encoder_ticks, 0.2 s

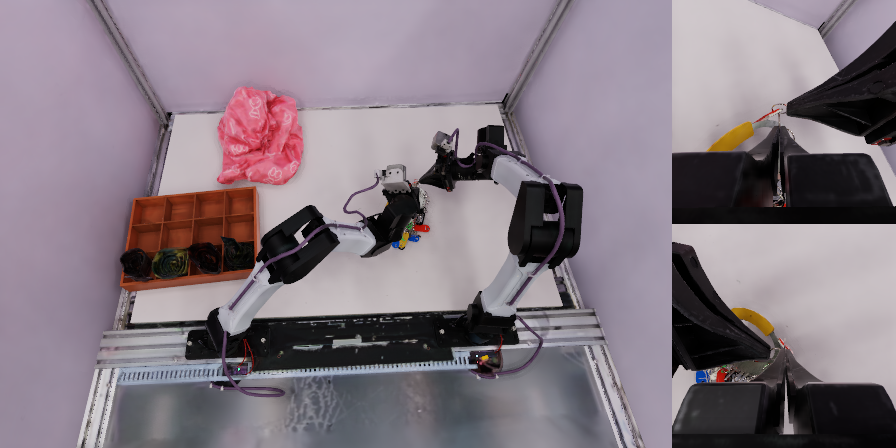R joints -6 104 67 -27 -60 -61, 394 -216 103, 31 84 -44, 94 -34 1, 2. L joints -61 134 82 41 -36 -38, 373 -194 84, 90 -41 -15, -28 -81 52, 2. Camera -177 47 947, 47 -2 -89, -5 -100 0
1974,3227,2812,1737,1360,1353,2,1359,3568,2981,2516,1642,1621,2

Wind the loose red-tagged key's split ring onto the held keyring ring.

1963,3241,2827,1692,1353,1325,0,1354,3569,2998,2502,1626,1650,0
